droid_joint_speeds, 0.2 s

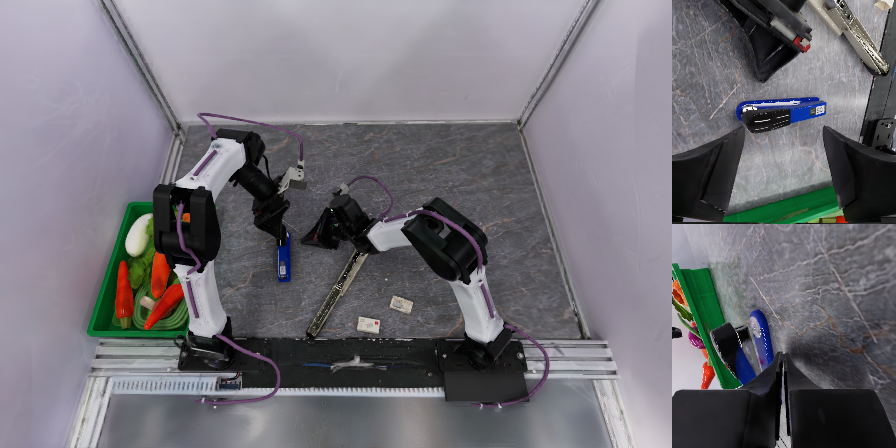R joints 45 125 65 22 -12 65, 313 119 15, 38 71 -59, -5 -62 -78, 0. L joints -9 115 94 -82 39 74, 309 175 116, -26 -59 -77, -92 -8 38, 80. Camera -161 14 954, 48 2 -87, 1 -100 -2

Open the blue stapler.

[0.02, 0.07, 0.01, 0.09, 0.01, 0.01, 1.00, 0.00, 0.00, -0.08, 0.08, 0.00, 0.00, 0.00]
